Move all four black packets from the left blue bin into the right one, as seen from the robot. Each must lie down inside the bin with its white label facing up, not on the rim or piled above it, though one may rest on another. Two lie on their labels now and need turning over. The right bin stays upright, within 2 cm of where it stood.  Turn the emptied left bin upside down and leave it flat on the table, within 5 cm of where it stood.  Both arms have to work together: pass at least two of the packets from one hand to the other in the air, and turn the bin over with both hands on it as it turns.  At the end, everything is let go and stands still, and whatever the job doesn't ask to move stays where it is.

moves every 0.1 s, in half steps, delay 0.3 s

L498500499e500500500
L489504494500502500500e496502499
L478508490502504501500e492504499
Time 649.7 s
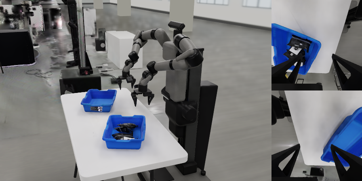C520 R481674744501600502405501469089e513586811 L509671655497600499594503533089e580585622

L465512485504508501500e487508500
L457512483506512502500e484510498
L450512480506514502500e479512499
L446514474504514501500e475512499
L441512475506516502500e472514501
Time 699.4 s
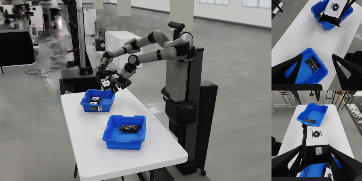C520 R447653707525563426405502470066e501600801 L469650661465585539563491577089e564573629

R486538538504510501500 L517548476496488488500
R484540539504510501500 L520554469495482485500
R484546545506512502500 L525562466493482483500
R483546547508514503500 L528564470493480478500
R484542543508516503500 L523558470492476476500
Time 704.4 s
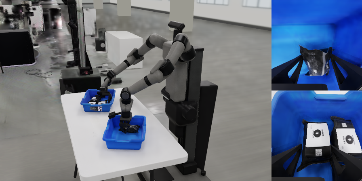C520 R436705738499575434400500502078e506619802 L483707641498600508510492599078e542603637

L497500501500500500489
L498500499500500500494
L498500499500500500494
R500490500 L498494499500500500494
R500482500 L500488500500500500504
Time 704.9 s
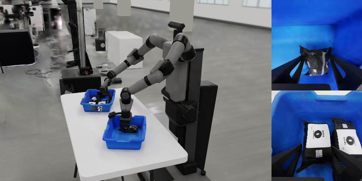C520 R436705737499575434400500502078e506619802 L483707641498600508510492599074e542603637

R500462500 L503478499
R499446502 L501466498
R495432502 L503446486
R492426504 L505434485
R494432504 L503424486
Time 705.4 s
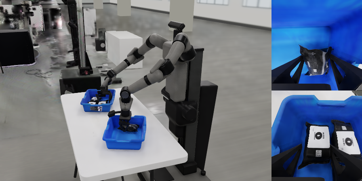C520 R437702737500574433400501501078e506617803 L482705643497599510510490599074e543601637

R495438502 L505422487
R499456504 L507436488
R501468503 L506450489e508456501
R501484503 L507474492e503472503
R503492499 L500488494
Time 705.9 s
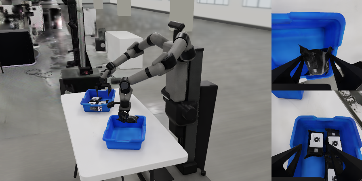C520 R436686737499574433400499501078e507607808 L481688642496599510510490599074e546592635

L499496497
hold
hold
L501498496
hold
hold
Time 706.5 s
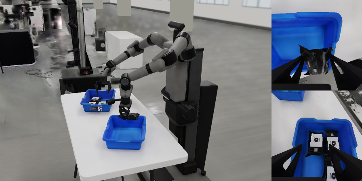C520 R436683737499574433400499501078e507605808 L483684641498600508510492599074e546587635

hold
hold
hold
R506496496498500495512 L497492508507500505500
R514490490493500489512 L495484519512500508500
R528480482486498480507 L489470536520500516500
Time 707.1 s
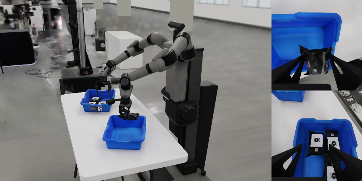C520 R436683737499574433400500501078e507604809 L482684641498600509510491599073e547587634

R536472477480498474500 L485460554529502519500
R537470475477500470500 L483454558533502520500
R539470474477500470500 L486454557532500522500
R539470474477498470500 L488456557532500522500
R543474475477498470500 L488456557533500520500
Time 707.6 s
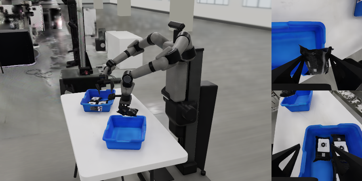C520 R443677732513563424402519499089e508604809 L480676651486595528513474596073e553584631

R541476474477498468500 L485456558535500521500
R543474475477498468500 L487456561535502521500
R541474474477498470500 L491460561536502519500
R544474473477498470500 L491460561536500519500
R544476473477498468500 L489460560535500521500
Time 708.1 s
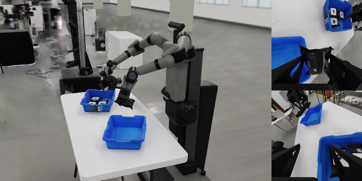C520 R453670726527543414409541493089e508604809 L475665664470580552521453586073e560582628

R544474473477498468500 L490460562535502521500
R546476474477498468500 L491460561534502518500
R546476474475498468500 L488458562536502519500
R546476474475498468500 L488456562536500519500
R546476474477498468500 L490460562536500519500
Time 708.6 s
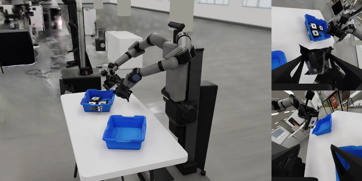C520 R462661719535516408423561481089e509607810 L471653679458554573533434568073e564584626

R546476472477496468500 L491460561536502519500
R542476472477498468500 L490460558534502518500
R533484480481498476500 L493468550527502514500
R526490486487498483500 L496476545521504512500
R511492487494500492500 L499488527511502506500
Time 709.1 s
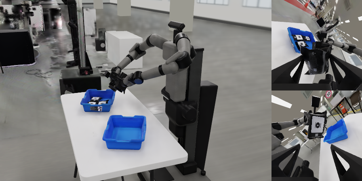C520 R473653712537487408442574466089e510610810 L467642692451523584547425547073e565589625

R504490482 L503496516
R495484473 L502498511
R493482466 L503500510
R493482472 L502500507
R493486478 L502500507
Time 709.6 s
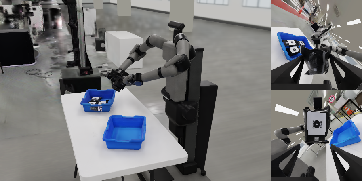C520 R477650708536476410450577460089e510612809 L466638698451510587552424538073e564593625

R492488480 L502500507
R492486480 L502500507
R493488483
R494490487
R494492487
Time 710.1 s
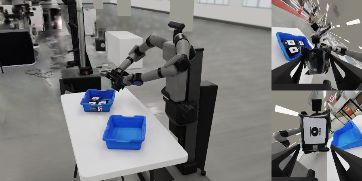C520 R476646702536476410451577459089e508613807 L467637699451509587553424538073e564593625

R493492489
R493492489
R491492488
R493492489
R494496494500502500494
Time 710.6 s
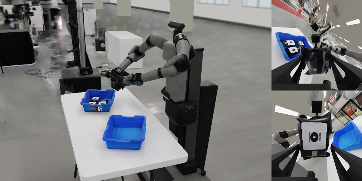C520 R476645700536476410451577459089e508613806 L467638699451509587552424538073e564593625

R494500498500502500494
R494500498499500502489
R494500498499500502489
R496498499500500500489
R496500499500502500489
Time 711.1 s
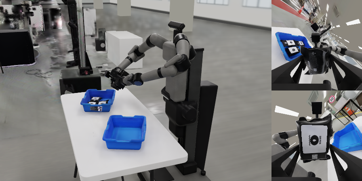C520 R475644699536475410451577459080e507614806 L467637699451509587552424538073e564593625

R498500499499500502489
R498502499499500502494
R498500499500500500494
R500500500500500500494
R500500500500500500504
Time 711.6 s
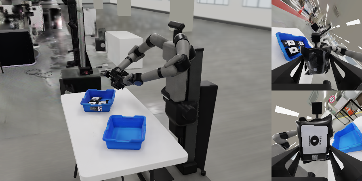C520 R475643698536475410451577459072e507614805 L466637699451509586552424538073e564593625

hold
hold
L501500498500500500518
L500500500500500500518
L500500500500500500512
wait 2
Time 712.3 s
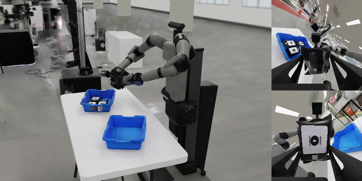C520 R475643698536475410451577458072e507614805 L466637699450509586552424538083e564593625

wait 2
R493502512 L507500488
R488504521 L512500479
R479512539506500506500 L519508454495504502500
R473522552515498512500 L521520431486510503500
R476518542514498509500 L513520439487506502500
R479512535513496511500 L508520437485506505500
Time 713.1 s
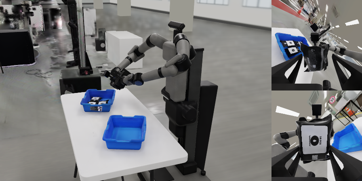C520 R474643701537475410450576459072e507613806 L468637698452508587554424537089e565592625

R482520538516494514500 L510522438481514510500
R475524546519496518500 L511532423478514509500
R472524547521496518500 L513530424478514507500
R475524546521496518500 L512528426478514507500
R476524544519496518500 L510528425478512507500
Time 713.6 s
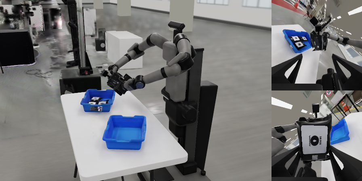C520 R467651712541494409442575469072e507609807 L473645682462519591562433540089e567590624

R475524546519496518500 L511528428478514507500
R475524546521496518500 L509528427478514509500
R475522546519494518500 L509526429479514512500
R473522546519494518500 L509526433480516510500
R473524546519496518500 L511528434480516508500
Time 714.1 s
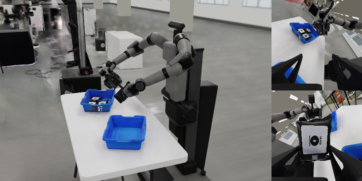C520 R462658723543516411432571480072e507605808 L477653666472533590570443542089e567590624

R474520542519496518500 L510530436480514508500
R474520544519496518500 L512532436480514508500
R473522546519494519500 L513534435480516508500
R473522546519494518500 L513532435480516508500
R473522546521496518500 L512532436480516508500
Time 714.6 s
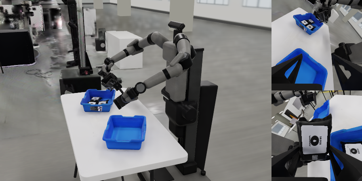C520 R456666734542538418423563490072e506602808 L480660649482548586580457541089e566591624

R474520544520496520500 L514534437480516508500
R475518540519496519500 L512530443482514508500
R474522542524496521500 L511526451483514507500
R475524540527494525500 L509524457483514507500
R476520538529492525500 L506518466483514507494
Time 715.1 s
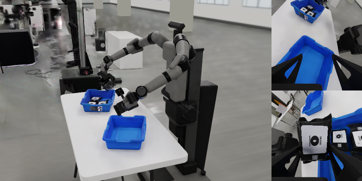C520 R450673746538558428414552496072e506600808 L483668633489562578589470536089e563594624

R482520534529492525500 L506516470485514505494
R480518533530494528500 L506514472485514505489
R479518535530494528500 L506514472485512505489
R480518537531494526500 L506514472483512505489
R480518537531494526500 L504514470483512507489
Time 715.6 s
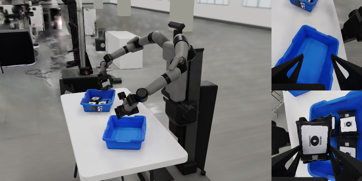C520 R443679756526581448405532502072e507597809 L485673623495573569594481528082e560596625

R479518535529494525500 L504512470485512507490
R479518535529494525500 L503512469484510509495
R484524528523496519500 L504514470485510507500
R489528517516496514500 L504516470485512507500
R495538509508498507500 L503514469485512507500
